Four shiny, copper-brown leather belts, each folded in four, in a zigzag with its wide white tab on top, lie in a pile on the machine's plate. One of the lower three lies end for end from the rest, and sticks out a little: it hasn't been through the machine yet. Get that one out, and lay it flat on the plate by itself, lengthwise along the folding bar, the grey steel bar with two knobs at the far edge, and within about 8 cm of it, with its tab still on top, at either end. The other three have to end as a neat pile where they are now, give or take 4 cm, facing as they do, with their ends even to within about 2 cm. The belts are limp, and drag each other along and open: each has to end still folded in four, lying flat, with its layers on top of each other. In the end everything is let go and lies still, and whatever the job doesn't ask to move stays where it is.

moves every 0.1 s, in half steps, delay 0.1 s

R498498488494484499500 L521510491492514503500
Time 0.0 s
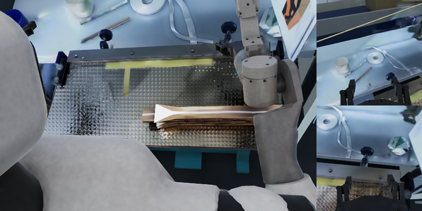C561 R518657369497558581600500504073e533644241 L383626385537529588592501461072e355641256

R496496478490470500500 L541520479485526508500
R508488474491470495500 L550528472484526511500
R507490470491474495500 L556530469485524510500
R506492473493478495500e578444493 L554526471487522508500
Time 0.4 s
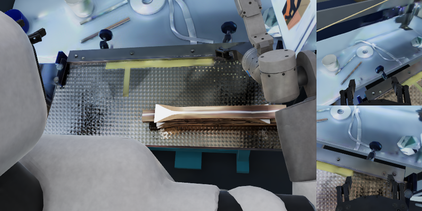C561 R516656363479564573596501527073e547636240 L394632379550541576583502444072e349637258

R507494470493478495500e580434493 L554526469489522508500
R507496466491476493500 L557526466489522510500
R507496470491478493500 L553526467489520510500e466470514
R508494472493478495500e561424498 L553524467489522510500e464466518
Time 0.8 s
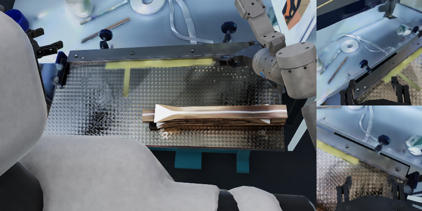C561 R515655357468569565590501543073e561623239 L405637372558550564574502432072e343632261

R509496470493476495500e562412498 L553528463490524512500
R514500471492478491500 L551524465489522510500
R514500471493478493500 L551522463489520510500
R513498469493476493500 L554522461492522511500
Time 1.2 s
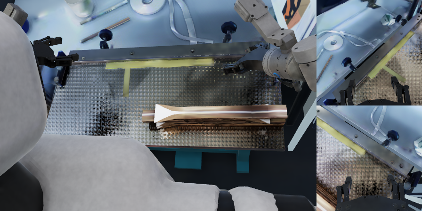C561 R516654352461572557582501557073e569610239 L413641366562558553564501423072e339627265

R516502473493478493500 L551520463492522511500e475466532
R514502473493478493500e525434506 L549522462492522511500e476464538
R515500469492476491500 L548524460492522515500
R514500471492478491500 L547522462494520513500
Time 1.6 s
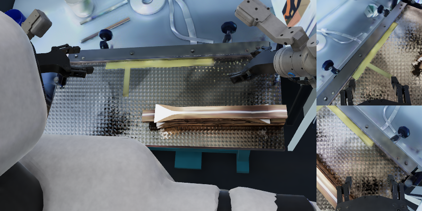C561 R518654345455577545571500570073e574598240 L424646358564566539551501414072e336623272

R516502473495478493500 L549518462496522511500
R518502473495476493500 L552522457494524513500
R518504475495480493500 L548518460494522513500e500480553
R522504472494474491500 L548516460494524515500e504476562
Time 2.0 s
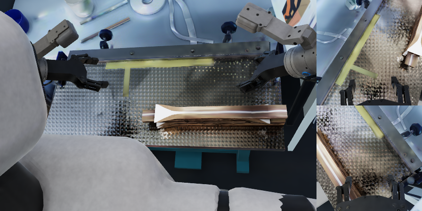C561 R521654339452581533556500583073e577588242 L435651349563574524535501406072e337620284

R525504466494468489500 L546520458495528519500
R531506467494466487500 L546518458495532519500
R529506467494466489500 L544516460495532519500
R535508468496466487500 L539514465495530521500
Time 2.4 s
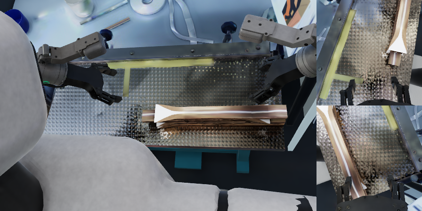C561 R526655331452586517533500594073e578581245 L444655340555583508514501401072e341615298

R536510470496466487500 L537514468497532521500
R532508474496466488500 L532510473499532520500e535454579
R532512474496466487500 L526510475500530522500
R529512477498480490500 L519508483502518514500
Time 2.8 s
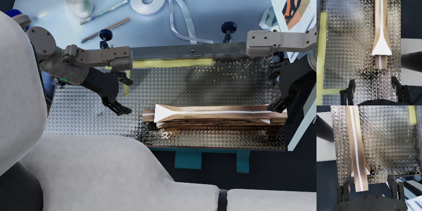C561 R533657326458590504510500600073e578577247 L450657334544590497493500400072e347610311

R523510482499494496500 L518506487503506504500
R507504493 L509506491
R508502497 L507504491
R511502494 L509504491e504480513
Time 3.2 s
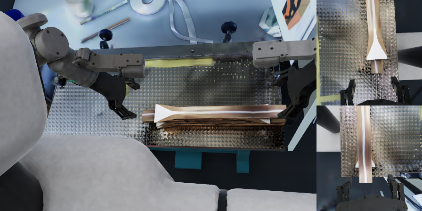C561 R535658323458591503508500600073e578580245 L452658332543590496492500400072e349606315

R512502496 L511504490
R506500499 L505502495
R508500497 L507502491
R511502494e499502492 L509504491e506486509
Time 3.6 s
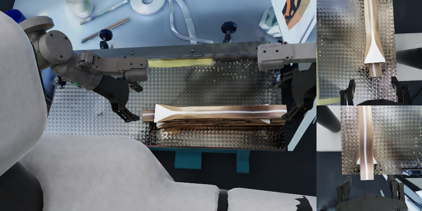C561 R537658322458591504508500600073e577584243 L454659330543590496492500400072e350604317

R511504494e499498494 L509504491
R509504494 L505502495
R504502497 L501502496
hold
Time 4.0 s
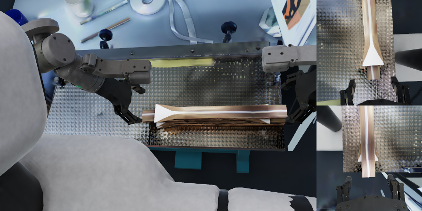C561 R538659322458591504508500600073e577584242 L455659329543590497491501400072e351603318

hold
R498516500500502500495 L503520495
R496532499500502500495 L505538495
R493544493498500500486 L505540495498500500489
R493542493498500500489 L504530497498500500489e503492506
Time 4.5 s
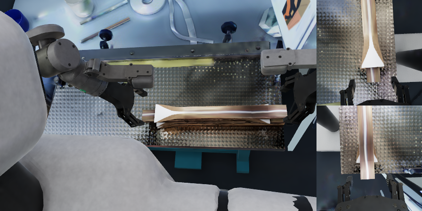C561 R538664322458590505509498600065e577583243 L456664329543590497491500400069e351604318

R495538493496500501493 L504524497500500500493e504484510
R497524492e503474520 L501514504
R501520494498498498492 L502512502500500502489
R497520496500500498492 L506510501500500500489
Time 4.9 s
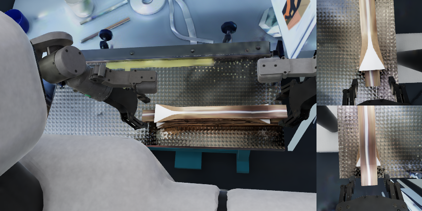C561 R537670322457590505509499600054e578577247 L457668329542590497491500400055e352603318

R497520494498500498495 L504512499500500500493
R497514494 L502510500e502482510
R501512496 L502510500e502476512
R500514498 L501512506
